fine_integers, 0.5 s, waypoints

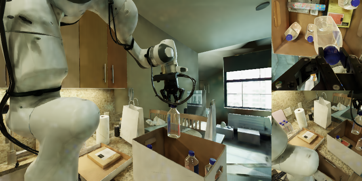R 509 -155 465, 12 -3 -99, 13 99 -1, 30. Camera -105 -348 547, 81 59 0, 59 -81 -2
50949,-15496,46486,1987,30090,-350,2971

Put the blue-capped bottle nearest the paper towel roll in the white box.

53864,-24782,46863,3407,29470,-341,0
